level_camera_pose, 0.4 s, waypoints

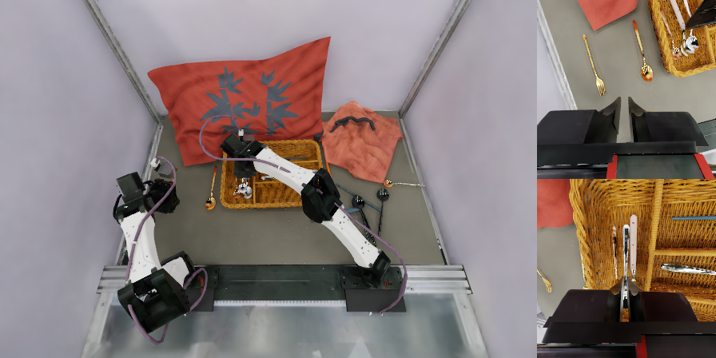R -134 897 540, -19 87 46, 98 19 4, 4. L -355 825 402, 19 71 68, 96 -1 -26, 15. Camera 963, -3 86 50, 100 4 0
R467724385481587546598519504004 L411706351519571568596499474015

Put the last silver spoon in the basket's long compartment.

R465727386479586547598519509000
